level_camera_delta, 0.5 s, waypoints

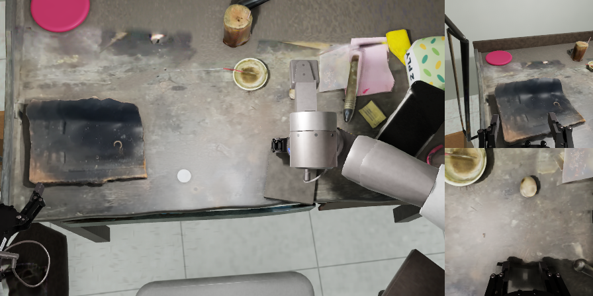R 136 997 278, 0 97 23, 100 1 -4, 43. L -338 871 176, 20 28 94, 98 -5 -20, 70. Camera 1023, 0 96 27, 100 0 0

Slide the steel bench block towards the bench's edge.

R494495471500491502499
